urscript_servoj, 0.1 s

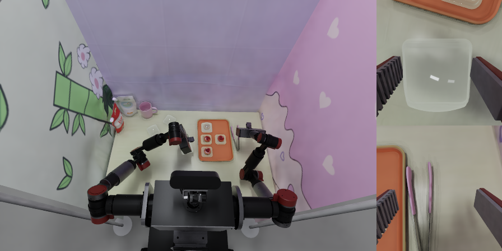R joints 139 -97 -79 -112 -13 124 -15, 470 -327 117, 57 -2 -82, -4 -100 0, 70. L joints -137 -108 148 -97 -38 115 -8, 371 20 88, 7 -24 -97, -96 -29 0, 60. Camera -119 31 1220, 49 -1 -87, 1 -100 2
servoj([2.4327, -1.6944, -1.3738, -1.9531, -0.2259, 2.1642, -0.2599]) # right
rq_move(0) # right
servoj([-2.3893, -1.8893, 2.5843, -1.6854, -0.6656, 2.0147, -0.1470]) # left
rq_move(37) # left

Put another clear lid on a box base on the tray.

servoj([2.4357, -1.7012, -1.3830, -1.9457, -0.2293, 2.1648, -0.2580]) # right
servoj([-2.4538, -2.0234, 2.6139, -1.4378, -0.6718, 1.8983, -0.0215]) # left
rq_move(44) # left
